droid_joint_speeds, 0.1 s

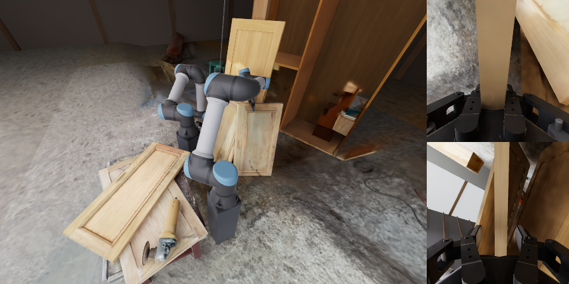R joints -241 -23 116 -93 -158 -30, -242 -470 -149, -50 87 0, -75 -43 -50, 47. L joints -318 -50 65 -96 -114 -116, -506 -197 162, -16 39 -91, -37 -87 -32, 19. Camera 256 740 842, -31 -69 -66, -91 41 0

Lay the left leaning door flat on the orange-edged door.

[0.00, 0.00, 0.00, 0.00, 0.00, 0.00, 0.44, 0.01, 0.01, -0.02, 0.02, -0.02, 0.03, 1.00]
